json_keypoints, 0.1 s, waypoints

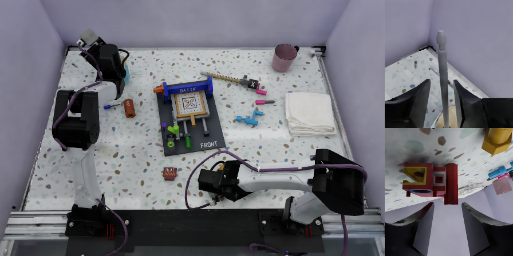R 153 -189 64, 48 -31 -82, 83 47 30, 47. L 591 363 159, 77 64 -7, 63 -73 27, 37. Camera -168 10 949, 48 0 -88, -1 -100 0
{"right": {"points": [95.9, -151.1, 162.9, 125.2, -204.7, 54.2, 181.2, -173.0, 74.6]}, "left": {"points": [498.8, 286.7, 167.6, 608.7, 342.6, 166.6, 572.9, 383.8, 151.1]}}

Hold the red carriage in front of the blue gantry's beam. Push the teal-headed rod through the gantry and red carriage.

{"right": {"points": [98.0, -149.4, 162.3, 129.6, -200.9, 53.3, 184.6, -169.6, 75.1]}, "left": {"points": [499.5, 285.3, 168.8, 610.1, 339.4, 168.3, 576.0, 380.4, 152.3]}}
